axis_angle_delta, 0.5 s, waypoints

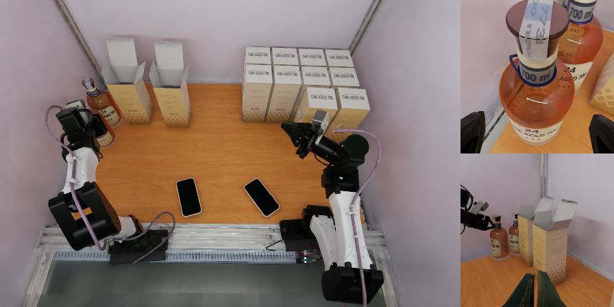R 219 -191 360, 59 80 10, 80 -60 -1, 3. L 384 465 211, 79 34 -51, 39 -92 0, 70. Camera -183 14 945, 48 -5 -87, -8 -100 2

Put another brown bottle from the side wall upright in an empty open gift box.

right position: 0.0 0.0 0.0; rotation: -0.16 0.33 0.93 0.1; gripper: 0.3
left position: 6.7 2.9 -2.0; rotation: 0.41 -0.91 -0.09 2.2; gripper: 7.0
